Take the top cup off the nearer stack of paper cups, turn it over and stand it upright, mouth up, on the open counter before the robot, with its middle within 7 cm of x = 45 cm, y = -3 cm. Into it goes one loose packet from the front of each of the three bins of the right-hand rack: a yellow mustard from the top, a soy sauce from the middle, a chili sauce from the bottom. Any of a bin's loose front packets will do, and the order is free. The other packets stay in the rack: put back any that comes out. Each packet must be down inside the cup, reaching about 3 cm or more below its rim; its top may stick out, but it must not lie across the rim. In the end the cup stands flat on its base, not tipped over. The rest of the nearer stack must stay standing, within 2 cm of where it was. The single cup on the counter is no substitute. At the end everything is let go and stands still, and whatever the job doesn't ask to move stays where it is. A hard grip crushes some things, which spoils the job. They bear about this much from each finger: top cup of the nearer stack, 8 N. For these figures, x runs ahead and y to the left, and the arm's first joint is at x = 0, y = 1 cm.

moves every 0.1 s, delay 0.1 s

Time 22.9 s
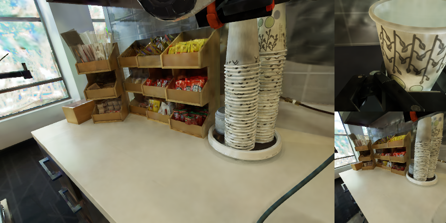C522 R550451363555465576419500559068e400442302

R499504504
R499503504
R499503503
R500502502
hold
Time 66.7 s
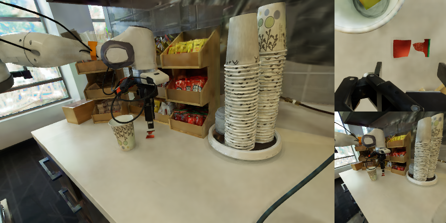C522 R477570395495600501498499600081e363490371

hold
hold
hold
hold
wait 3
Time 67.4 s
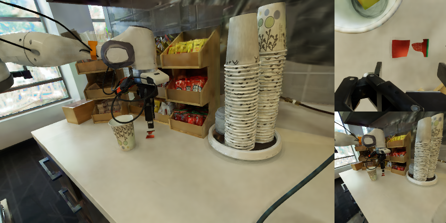C522 R477570396495600502498498600081e363490371

hold
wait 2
R498503499500500500492
R496506501499499499492
R492512503499498498494
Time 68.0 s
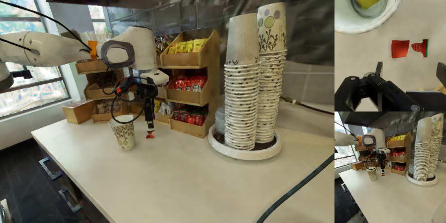C522 R477570396495600502498498600076e363490371

R488517506498497496500
R487520506498497496500
R487521505498497496500
R492519501498498496500
